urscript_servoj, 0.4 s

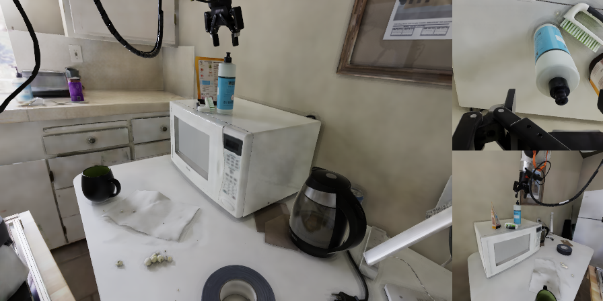R joints 5 7 -2 -82 -3 106 7, 668 17 540, 27 -5 -96, 9 100 -3, 88. Camera 65 -519 502, 71 59 -38, 66 -75 8
servoj([0.0802, 0.1277, -0.0363, -1.4342, -0.0599, 1.8548, 0.1278])
rq_move(1)

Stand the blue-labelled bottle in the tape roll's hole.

servoj([0.0733, 0.1318, -0.0239, -1.4271, -0.0331, 1.8570, 0.1149])
rq_move(0)
